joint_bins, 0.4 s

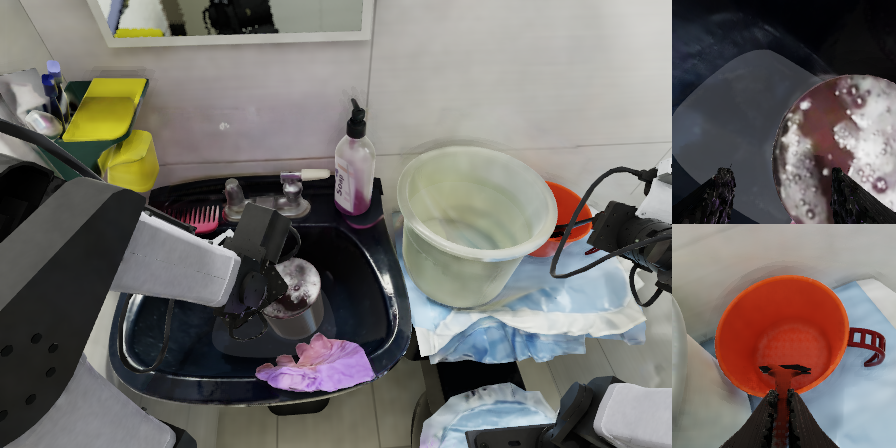R joints -39 71 25 6 -23 -2, 293 -384 194, 79 -14 -60, -33 -92 -22, 7. L joints -23 92 27 -3 -16 -55, 273 159 76, 44 10 -89, 53 -83 16, 49. Camera -52 52 667, 61 -6 -79, -8 -100 1

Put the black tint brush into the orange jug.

128 150 114 157 127 129 0 128 128 128 128 128 128 137
